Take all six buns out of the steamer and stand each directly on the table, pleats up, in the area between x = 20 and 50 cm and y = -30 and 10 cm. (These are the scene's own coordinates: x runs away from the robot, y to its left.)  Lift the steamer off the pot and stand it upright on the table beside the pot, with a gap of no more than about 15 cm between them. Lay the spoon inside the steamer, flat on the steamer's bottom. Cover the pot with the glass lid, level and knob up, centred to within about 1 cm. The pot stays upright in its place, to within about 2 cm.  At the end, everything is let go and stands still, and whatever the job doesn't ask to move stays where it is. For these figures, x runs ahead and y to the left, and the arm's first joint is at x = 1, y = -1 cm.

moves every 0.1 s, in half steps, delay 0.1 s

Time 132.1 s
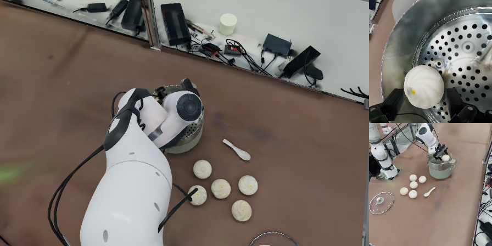C568 R473692350473586543546551427064e478573223

R493524515
R493526517
R490530519
R490534521
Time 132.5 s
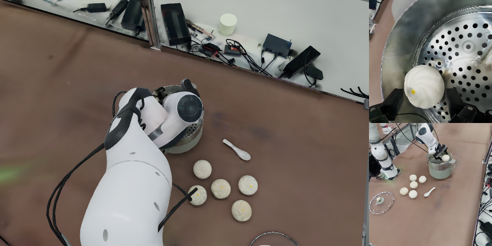C568 R472693350472586543546552428064e478573223

R492534523
R494532526
R496526526
R498522528
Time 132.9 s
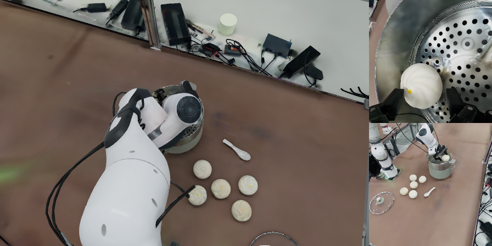C568 R472695349471586543546551428064e477574224

R498518528
R498516528
R498516528
R498518526
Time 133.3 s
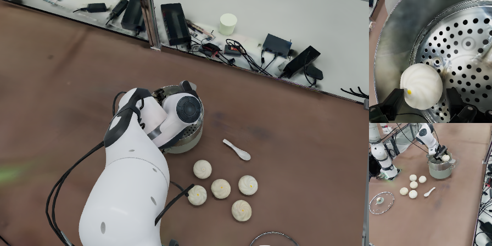C568 R471695350471586543546551428064e477574225

R502516520
R505512512
R506506504
R504500498
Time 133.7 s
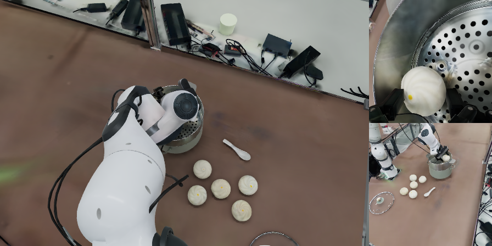C568 R471698353473586543547551427064e475576228

R502498496
R500498494
R500498494
R500498494
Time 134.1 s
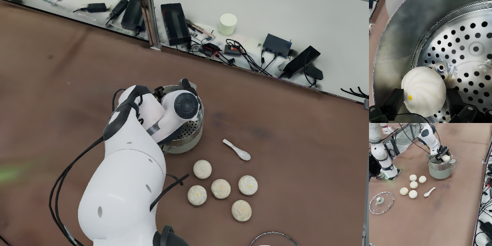C568 R471698353473586543546551427064e475576228

R500498494
R500498494
R500498494
R500498494
R500498494
R500498494
R500498494
R500498494
R500498494
R500498494
R500498494
R498498494500500500460
R498498496500500500460
R498498496500500500460
R498502498498500500460
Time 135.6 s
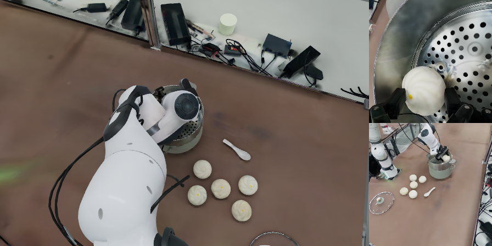C568 R471697353473586543546551427058e475576228

R498504498498500500460
R498504500498500500460
R498504500
R498504500
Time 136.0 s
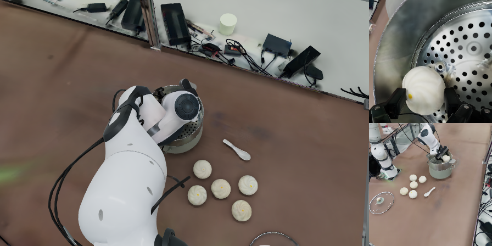C568 R472697353473586543546551427058e475575227

R498504500
R498504500
R498504500
R498504500
R498504500
R498504500
R498504500
R498504500
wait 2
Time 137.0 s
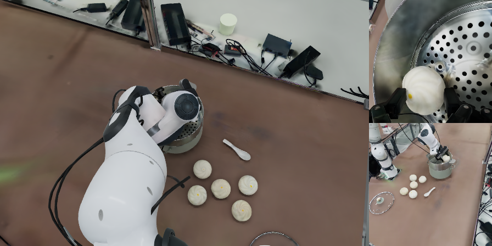C568 R471697353473586543546551427057e475575227

hold
R498500500
R498496498
R500494498
R500490496
R500488494
R502484494
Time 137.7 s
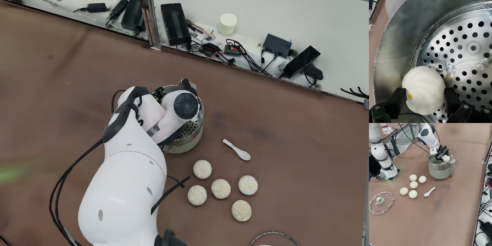C568 R471697353474586543546550427057e475575227

R503480492
R505476490
R505478492
R503478492
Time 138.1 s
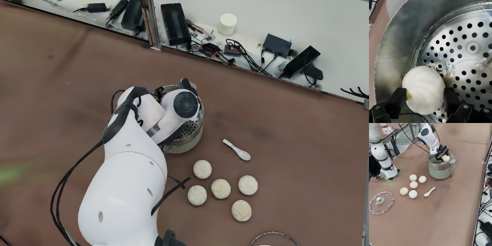C568 R472696352474587542546550426056e476575227

R502480494
R502482494
R502482494
R502482494
R500482496
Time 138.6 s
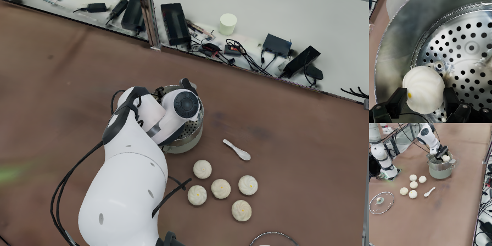C568 R472696352474587542546549426055e476575226

R500484498
R500488500
R500492502
R500496504
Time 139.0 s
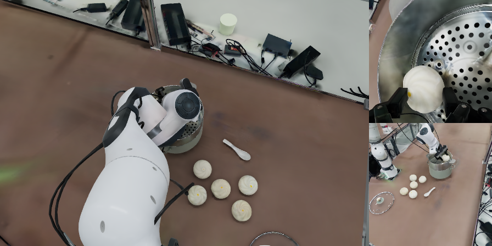C568 R472694351473586542546550427053e477574225

R500500504502500500460
R500502504500500500460
R500502504500500500460
R500502504
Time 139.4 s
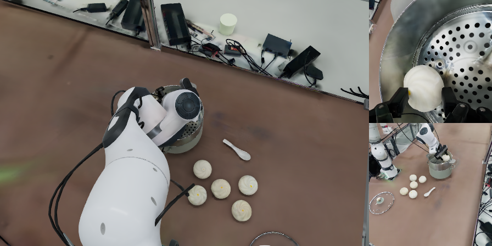C568 R472694351473586542546550427051e477574224

R500502504
R500502504
R500502504
R500502504
R500502504
R500502504
R500502504
R500502504
R500502504
R500502504
R500502504
R500502504
R500502504
R500502504
R500502504
R502492500
R504482496
R509458487
R516436477
R521398460
R525366444
